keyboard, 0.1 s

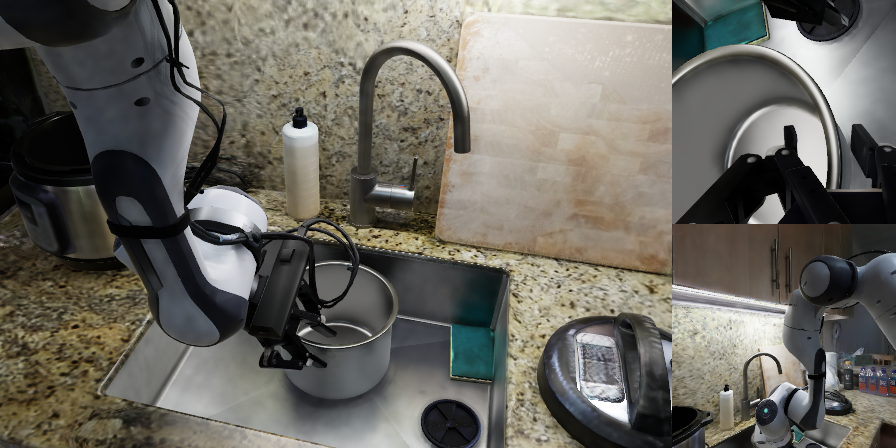R -20 665 600, 65 76 9, -28 34 -90, 45. Camera 787, 0 59 81, 100 0 0

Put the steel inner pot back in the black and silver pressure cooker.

> s1
